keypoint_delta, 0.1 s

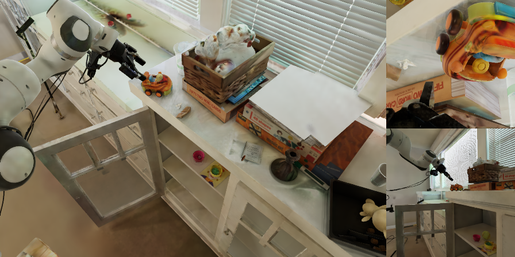R -180 595 766, 66 75 10, -14 -1 99, 87. Camera 1081, 0 77 63, 100 0 0

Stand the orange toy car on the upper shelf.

R504532527500489475532484486
